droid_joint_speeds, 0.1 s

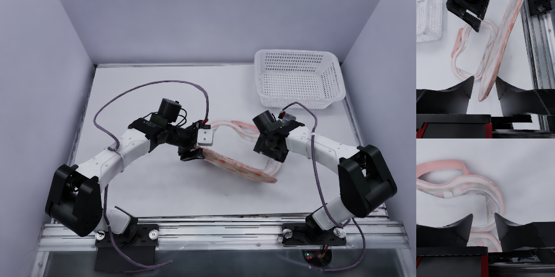R joints 30 88 54 -38 21 54, 273 -180 63, 40 -17 -90, -44 -90 -3, 57. L joints -30 80 57 -29 44 55, 246 55 158, 3 -82 -58, -98 8 -16, 57. Camera -167 42 954, 49 0 -87, -1 -100 0

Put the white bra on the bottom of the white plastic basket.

[0.01, 0.08, -0.14, 0.24, -0.01, -0.01, 0.36, 0.00, 0.00, 0.00, 0.00, 0.00, 0.00, 0.36]
